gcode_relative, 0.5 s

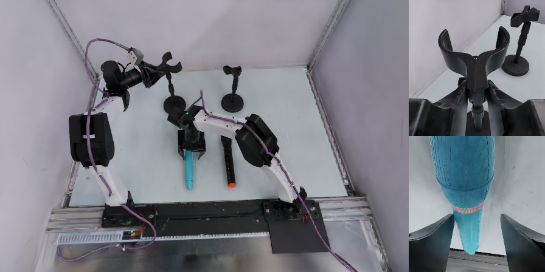R 238 67 31, 1 10 -99, 3 -99 -10, 57. L 511 169 254, 53 -85 4, -85 -53 0, 19. Camera -181 15 937, 49 -1 -87, -4 -100 -1

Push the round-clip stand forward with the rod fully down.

T1 G91 G1 X68.5 Y-80.7 Z75.1 A11.1 B-12.8 C-2.4 S58.0
T2 G91 G1 X0.3 Y0.5 Z0.9 A0.0 B0.0 C0.0 S0.0
